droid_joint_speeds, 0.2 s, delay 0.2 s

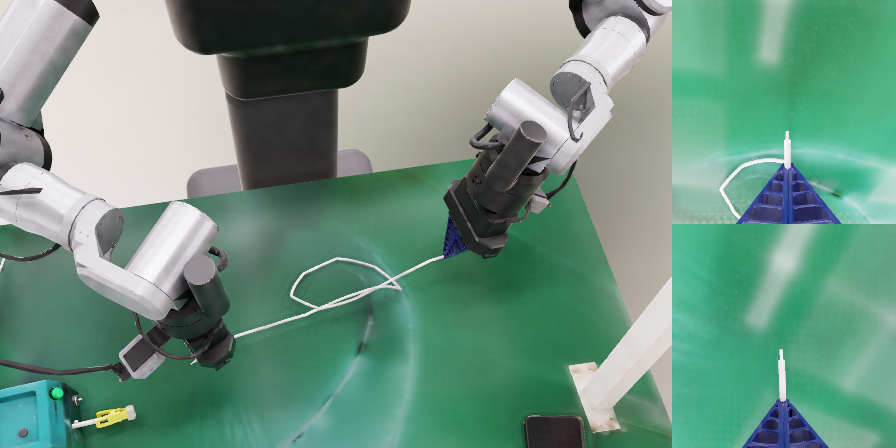R joints -54 -50 49 -98 -68 89 25, 357 -176 73, 0 0 -100, -88 -47 1, 2. L joints -17 63 -25 -126 67 78 -60, 270 189 78, 5 -26 -96, 98 20 0, 2. Camera 804 -78 1123, -50 9 -86, 17 99 0

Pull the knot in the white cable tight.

[0.13, -0.13, -0.06, -0.25, 0.04, 0.00, 0.36, 1.00, 0.17, 0.20, 0.15, 0.10, 0.23, -0.12, 0.41, 1.00]
